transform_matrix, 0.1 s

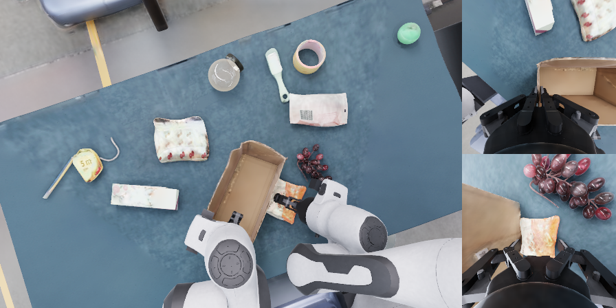R 359 -95 27, 21 27 -94, -59 -73 -34, 85. L 347 95 131, -3 3 -100, 76 -65 -4, 5. Camera 483 48 952, 7 -3 -100, -30 -95 0
right matrix: 0.780 -0.590 0.208 0.359 -0.626 -0.732 0.268 -0.095 -0.006 -0.340 -0.941 0.027; gripper: 0.085
left matrix: 0.648 0.761 -0.026 0.347 0.762 -0.647 0.027 0.095 0.004 -0.037 -0.999 0.131; gripper: 0.005

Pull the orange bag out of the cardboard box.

right matrix: 0.774 -0.588 0.235 0.364 -0.633 -0.718 0.290 -0.096 -0.002 -0.373 -0.928 0.024
left matrix: 0.648 0.762 -0.026 0.347 0.762 -0.647 0.026 0.095 0.002 -0.037 -0.999 0.131; gripper: 0.000
